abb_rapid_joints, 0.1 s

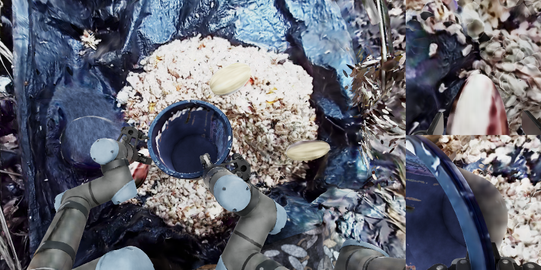R joints -46 -98 -128 -24 77 123, 501 -61 191, 39 6 -92, -91 -14 -40, 22. L joints -84 -128 -104 -29 82 42, 660 184 43, 16 -12 -98, -59 -81 0, 88. Camera 344 1 1057, 31 -9 -95, -28 -96 0
T_ROB_R: MoveAbsJ [-45.5,-98.4,-128.5,-23.5,76.9,123.3], vmax, fine, tool0;
T_ROB_R: g_MoveTo 22.3;
T_ROB_L: MoveAbsJ [-83.6,-128.4,-103.7,-29.1,82.2,41.7], vmax, fine, tool0;
T_ROB_L: g_MoveTo 87.6;

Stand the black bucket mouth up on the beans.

T_ROB_R: MoveAbsJ [-45.4,-100.1,-129.3,-20.7,76.5,123.3], vmax, fine, tool0;
T_ROB_R: g_MoveTo 0.4;
T_ROB_L: MoveAbsJ [-84.0,-132.4,-103.1,-25.8,81.7,41.6], vmax, fine, tool0;
